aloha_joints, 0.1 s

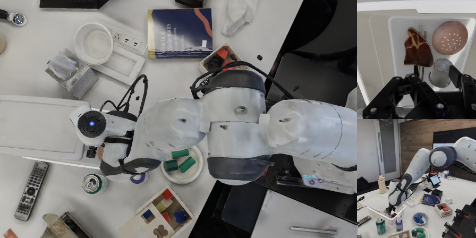R joints 20 59 -4 -92 6 163 -1, 682 204 68, 19 5 -98, -24 97 0, 56. Camera 355 257 1264, 7 -19 -98, -93 -38 0
[0.353, 1.036, -0.064, -1.604, 0.102, 2.844, -0.026, 0.63]

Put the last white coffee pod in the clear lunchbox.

[0.355, 1.027, -0.062, -1.613, 0.108, 2.838, -0.035, 0.63]
